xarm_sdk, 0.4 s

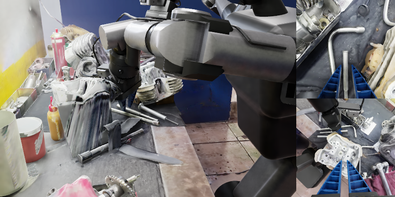R 281 -278 199, 32 31 -90, 69 -72 0, 11. L 386 -146 15, 3 -34 -94, -68 -70 23, 24. Camera 401 735 432, -9 -91 -40, -100 10 0
right.set_servo_cartesian([280.7, -277.7, 198.7, -179.8, -26.1, 43.7])
right.set_gripper_position(96)
left.set_servo_cartesian([386.3, -146.2, 15.2, 166.2, -14.5, -40.8])
left.set_gripper_position(202)

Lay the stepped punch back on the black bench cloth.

right.set_servo_cartesian([280.7, -277.6, 198.8, -179.8, -26.2, 43.7])
right.set_gripper_position(85)
left.set_servo_cartesian([382.4, -133.1, 33.8, 166.7, -14.3, -40.8])
left.set_gripper_position(207)
